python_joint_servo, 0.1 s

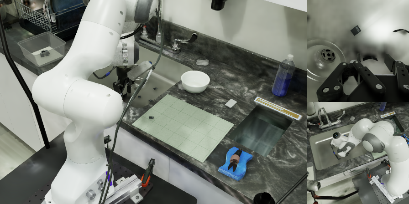R joints 10 45 16 -114 -24 155 -46, 507 272 -133, -4 1 -100, -100 2 4, 57. Camera -439 -544 830, 64 44 -63, 57 -82 1
arm.servo_j([0.168, 0.785, 0.284, -1.994, -0.412, 2.700, -0.811])
arm.gripper.move(0.057)

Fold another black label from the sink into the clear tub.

arm.servo_j([0.170, 0.791, 0.283, -1.983, -0.413, 2.696, -0.811])
arm.gripper.move(0.056)
